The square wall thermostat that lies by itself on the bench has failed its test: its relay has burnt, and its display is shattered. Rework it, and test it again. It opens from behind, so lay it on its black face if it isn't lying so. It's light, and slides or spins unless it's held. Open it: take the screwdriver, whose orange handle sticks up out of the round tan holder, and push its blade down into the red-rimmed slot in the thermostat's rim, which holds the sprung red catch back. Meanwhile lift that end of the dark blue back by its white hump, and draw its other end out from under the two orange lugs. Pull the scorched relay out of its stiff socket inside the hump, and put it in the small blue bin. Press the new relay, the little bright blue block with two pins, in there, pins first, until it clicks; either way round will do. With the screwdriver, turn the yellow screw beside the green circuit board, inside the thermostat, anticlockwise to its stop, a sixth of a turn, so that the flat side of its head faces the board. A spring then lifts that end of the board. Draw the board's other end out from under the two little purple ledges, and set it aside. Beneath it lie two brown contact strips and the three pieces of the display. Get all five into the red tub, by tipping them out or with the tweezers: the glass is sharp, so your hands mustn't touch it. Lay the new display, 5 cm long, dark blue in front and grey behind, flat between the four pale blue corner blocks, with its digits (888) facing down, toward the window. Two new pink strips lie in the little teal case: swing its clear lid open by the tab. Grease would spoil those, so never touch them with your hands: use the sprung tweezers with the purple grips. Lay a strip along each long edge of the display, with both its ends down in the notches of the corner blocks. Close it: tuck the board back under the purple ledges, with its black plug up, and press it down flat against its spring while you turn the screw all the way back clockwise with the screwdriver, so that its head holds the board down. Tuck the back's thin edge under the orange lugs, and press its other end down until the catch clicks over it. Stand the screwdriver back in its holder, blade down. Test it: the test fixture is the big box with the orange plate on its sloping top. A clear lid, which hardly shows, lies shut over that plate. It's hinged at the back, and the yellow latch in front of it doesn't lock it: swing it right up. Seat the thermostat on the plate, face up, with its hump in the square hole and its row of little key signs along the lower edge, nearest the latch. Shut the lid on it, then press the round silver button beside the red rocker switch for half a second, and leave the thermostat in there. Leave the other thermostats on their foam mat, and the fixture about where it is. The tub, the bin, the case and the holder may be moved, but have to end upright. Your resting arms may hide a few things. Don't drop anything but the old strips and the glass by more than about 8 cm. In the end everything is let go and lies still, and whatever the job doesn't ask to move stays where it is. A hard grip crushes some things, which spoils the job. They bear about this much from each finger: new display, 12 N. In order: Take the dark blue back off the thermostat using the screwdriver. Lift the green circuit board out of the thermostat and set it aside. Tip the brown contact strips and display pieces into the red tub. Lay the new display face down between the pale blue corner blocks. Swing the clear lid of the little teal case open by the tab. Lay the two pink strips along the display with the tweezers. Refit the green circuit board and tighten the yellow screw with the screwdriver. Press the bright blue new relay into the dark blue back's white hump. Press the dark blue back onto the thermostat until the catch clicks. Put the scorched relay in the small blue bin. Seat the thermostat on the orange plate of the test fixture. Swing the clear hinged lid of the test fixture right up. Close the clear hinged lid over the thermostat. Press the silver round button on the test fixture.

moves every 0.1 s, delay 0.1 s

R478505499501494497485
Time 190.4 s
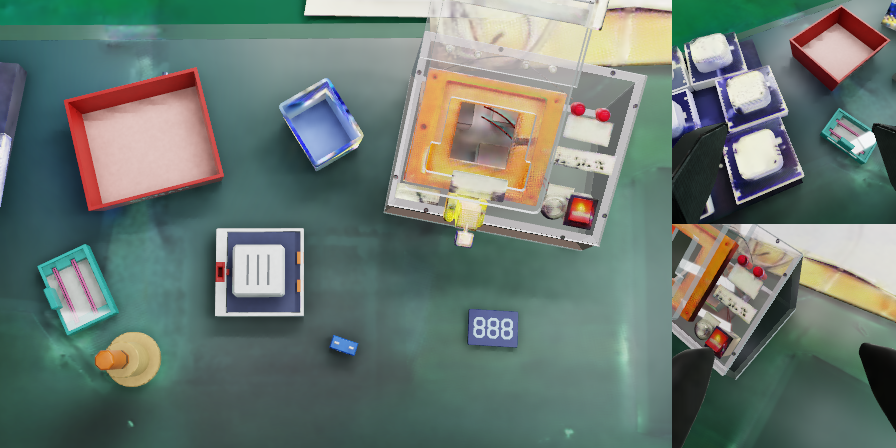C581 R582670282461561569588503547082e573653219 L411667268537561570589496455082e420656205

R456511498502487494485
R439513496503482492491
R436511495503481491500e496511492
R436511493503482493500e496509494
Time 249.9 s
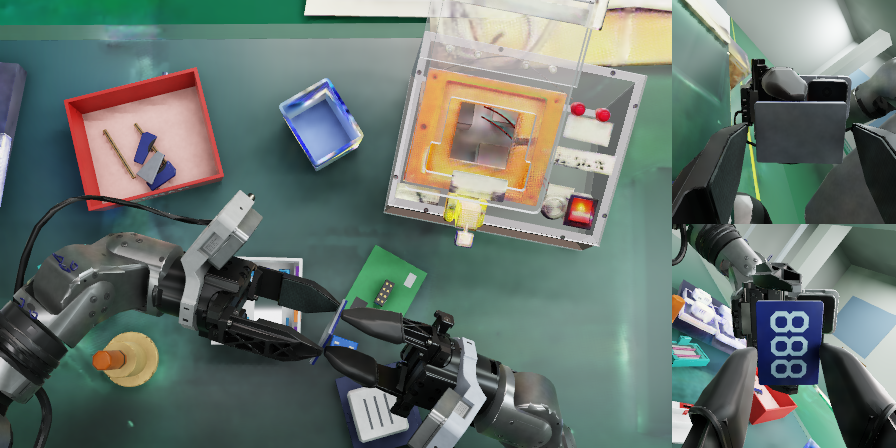C581 R501671256409474531541439568036e552676198 L502668256595492471476421444058e431658236

hold
L500500499500500500495
L500500500500500500495
L500500500500500500494
L500500501500500500494
L500500501500500500494
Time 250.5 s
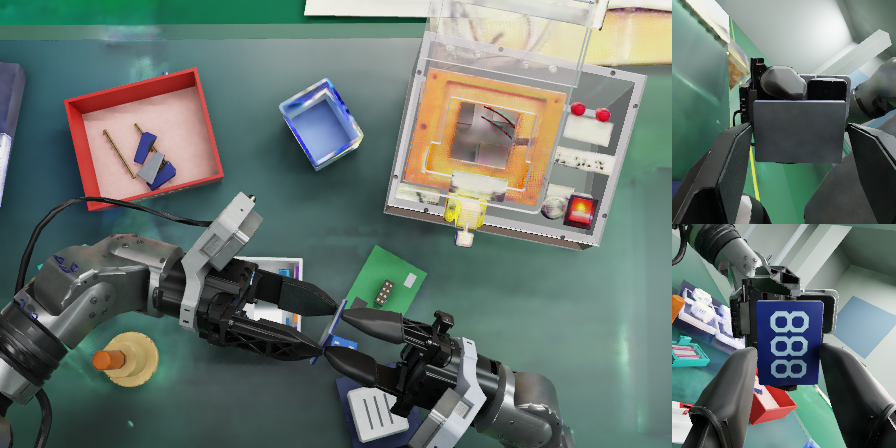C581 R501671256409474531541439568036e552676198 L502668256595492471476421444052e431658236

L500500500500500500495
hold
hold
hold
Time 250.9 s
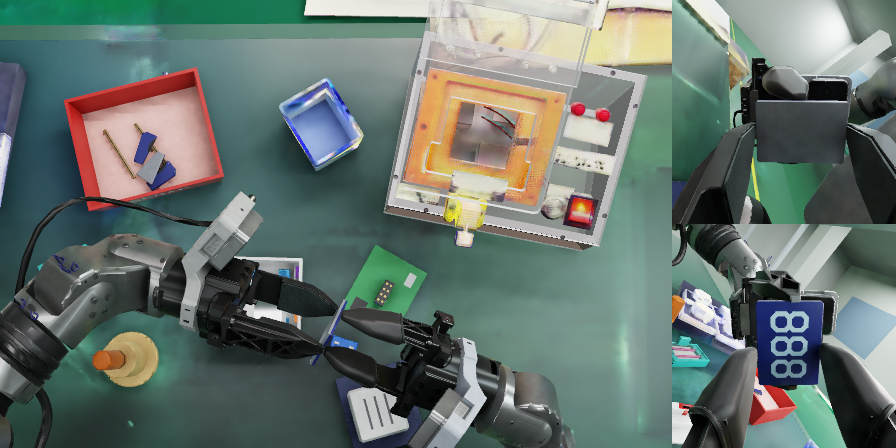C581 R501671256409474531541438567036e552676198 L502668256595492471476421444049e431658236

L500500500500500500507
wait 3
R500500500500501500513
R500500500500501500513
R500500500500500500509
hold
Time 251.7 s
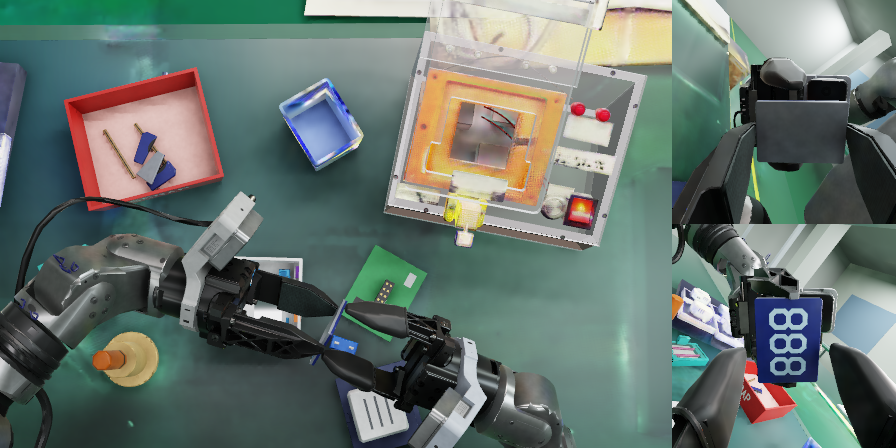C581 R501671256409474532541439568048e552676198 L502668256595492471476421444049e431658236

hold
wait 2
R514503495499500499500
R528506491497500498500
R534502493486501492500
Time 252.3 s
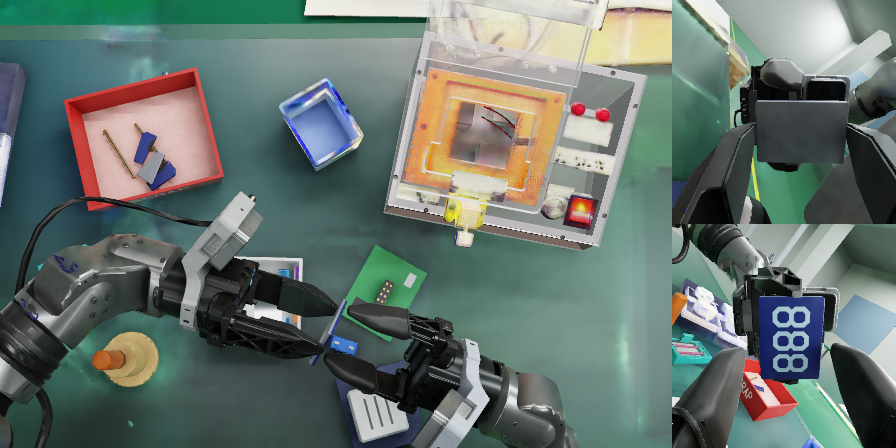C581 R503672255408476531539439568049e554674197 L502668256595492471476421444049e431658236

R531497498476502486500
R520495504469502483500 L496511502508503510500
R512497509467503483500 L492522504516506520500
R506507511466505483500 L488533506522508529500
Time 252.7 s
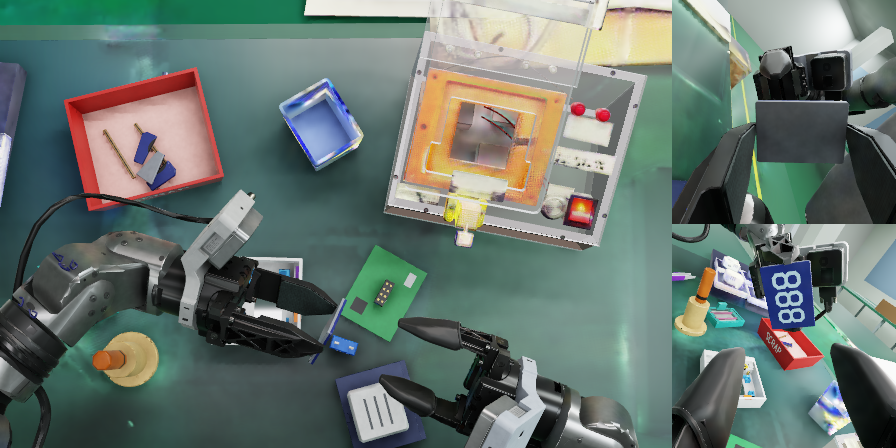C581 R513673252406502535530455584049e566661193 L501668256595497469479423440049e431657237

R505515511466507482500 L487537505523509531500
R505528508468509479500 L486537506523509531500
R507537505469510476500 L486537506524509531500
R510550500473512473500 L485537507524508531500
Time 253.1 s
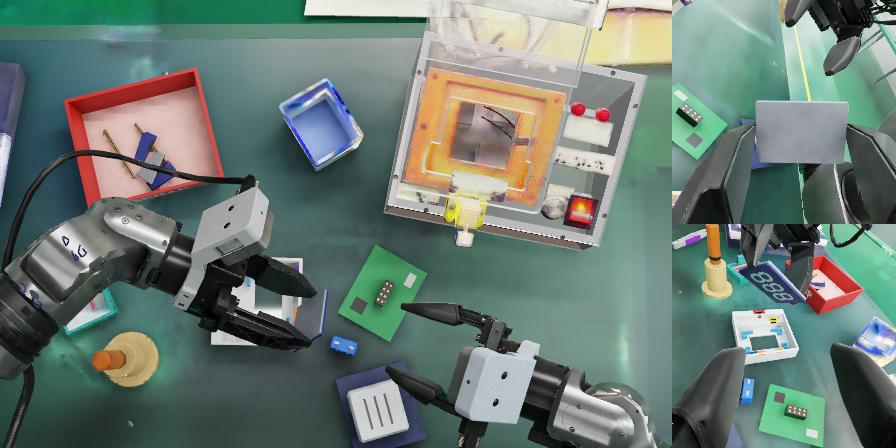C581 R515679254413536533529485594049e574651199 L498679258586537465494438422049e431651242

R514561494474513471500 L484536507524508531500
R512545493483509480500 L484536508524508531500
R509525494490504489500 L483535509525508532500
R505508498497502497500 L483535510525509531500
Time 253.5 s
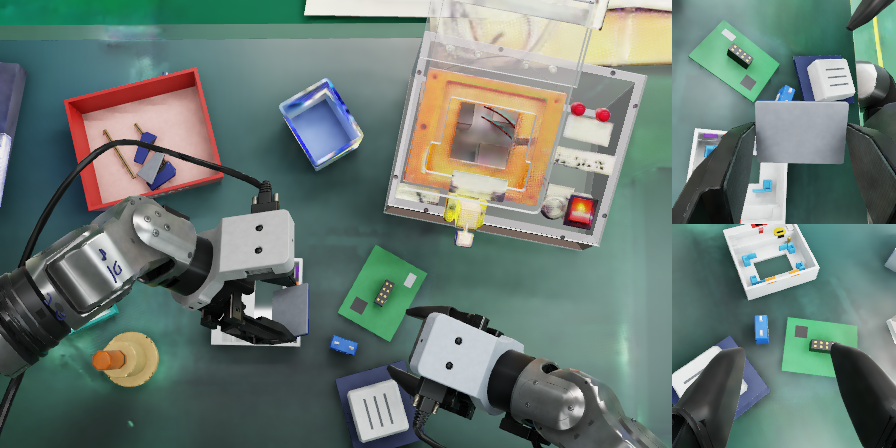C581 R518694252429565528537501593049e576650207 L493690260564572473503463407049e433647245

R503501502 L483534510525509531500
R503500504 L484540510523507528500
R502499504e502494503 L485545510520506525500e517519505
R502499504e502494504 L489531509513504516500e511516501
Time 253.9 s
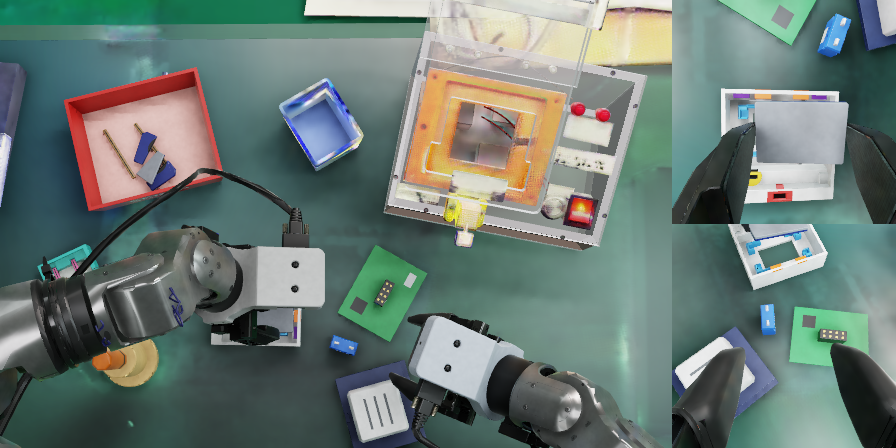C581 R519695251430566527538502592049e576650207 L489702262535593490500490401049e437647248

R501499502 L492515508508501508500
L494503508505500503500
L498502505503500501500
L499501505503500501500
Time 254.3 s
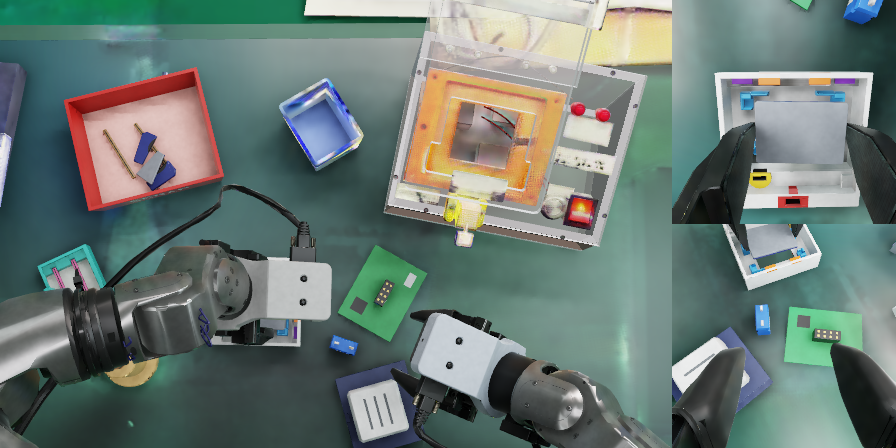C581 R519695252430566528539501592049e576649208 L487708263526597496498497400049e440651248

L499501504
L499501503
hold
hold
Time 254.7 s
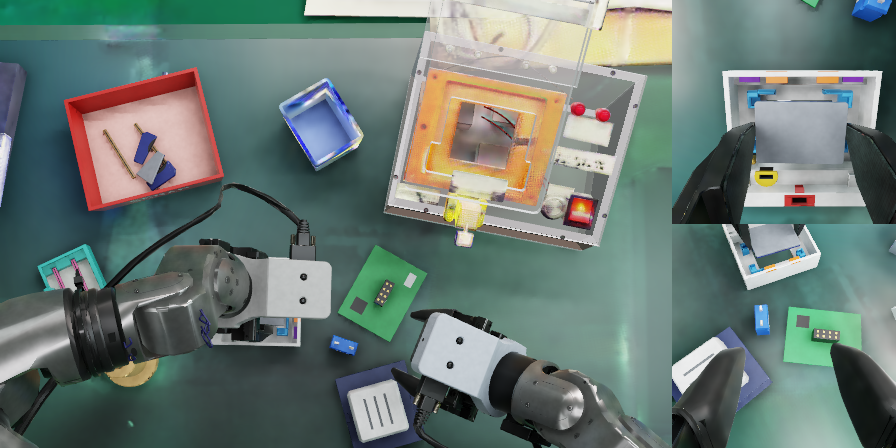C581 R519695252430566528539501592049e576649208 L487708264525597499498499400049e440651248

hold
hold
L499502499502500498500
L500505499504501497500
L501506499505501495500
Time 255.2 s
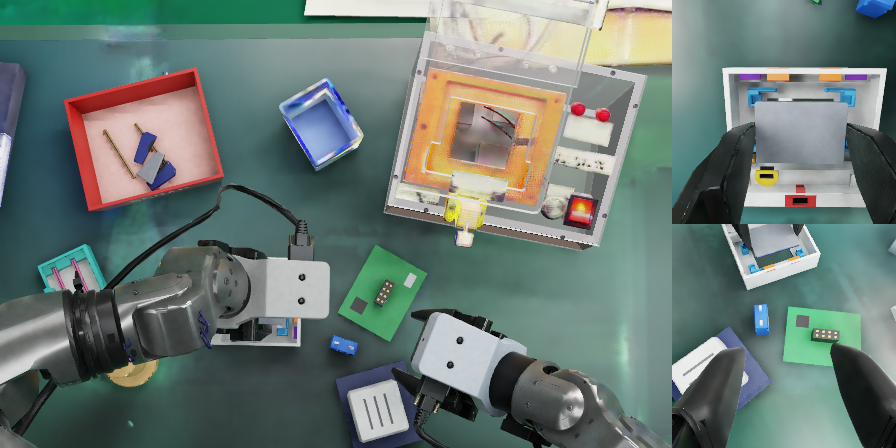C581 R519695252430566528539501592049e576649208 L486709264525597500498500400049e439651247

L503505500506502494500
L501502501504501496500
L503499501503501497500
L502498501
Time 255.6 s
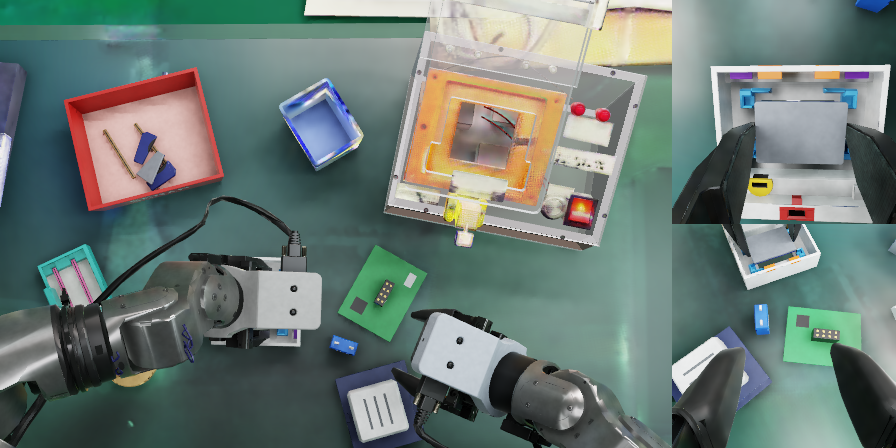C581 R519695252430566528539501592049e576649208 L486711264530595504498505400049e437653245

L502499500
hold
hold
L501499500499500502500
L502499500498499504500
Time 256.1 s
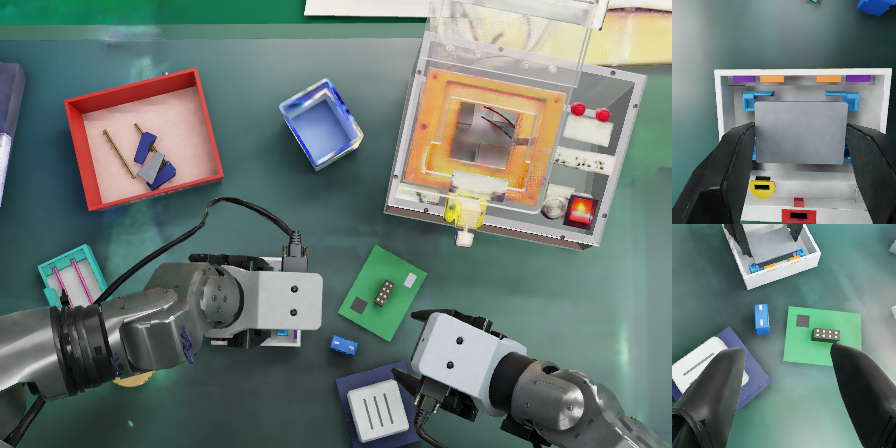C581 R519695252431566528539501592049e576649208 L487711264531595505497506400049e437653245

L501499500499499504500
hold
hold
hold
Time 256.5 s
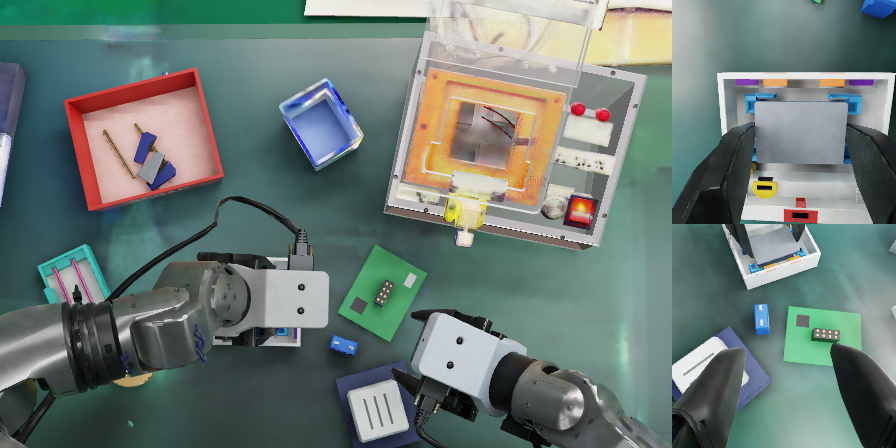C581 R519695252431566528539501592049e576649208 L487711264528596505498506400049e438653246

hold
L501499499498500500500
L501500499
L500503499
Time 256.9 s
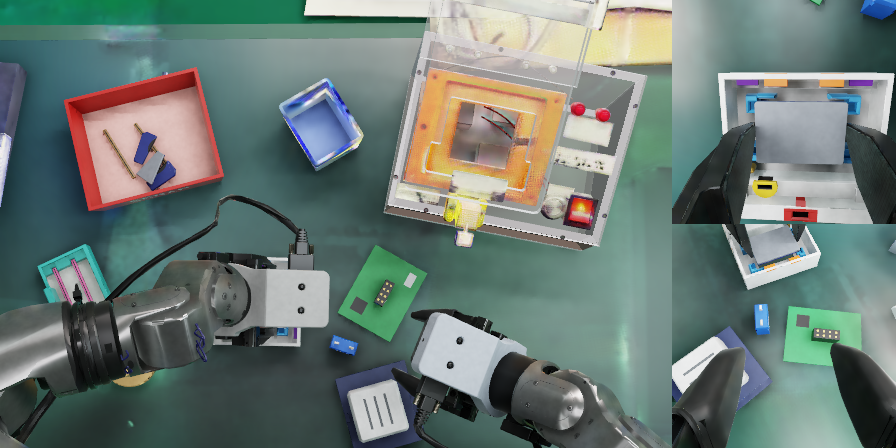C581 R519695252431566528539501592049e576649208 L487711264528596505498505400049e439653246

L499505499
L500506499
L500507499
L500506499
